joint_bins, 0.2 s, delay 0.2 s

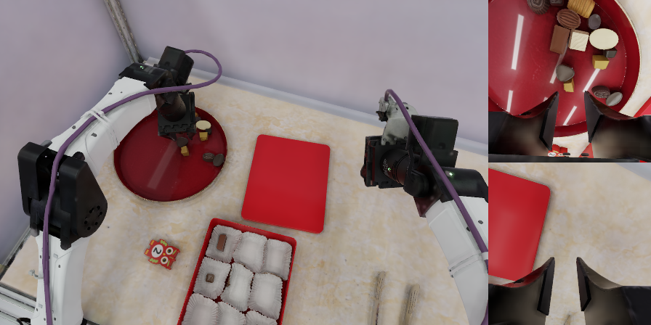R joints 14 122 108 -35 -5 -8, 527 -162 136, 59 26 -76, 40 -92 0, 32. L joints -2 135 124 -59 -6 -23, 510 296 72, 31 10 -95, 38 -92 3, 37. Camera 152 1 750, 43 15 -89, 33 -94 0

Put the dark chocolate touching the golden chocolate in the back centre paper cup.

128 128 128 128 128 128 91 128 127 126 130 128 128 105
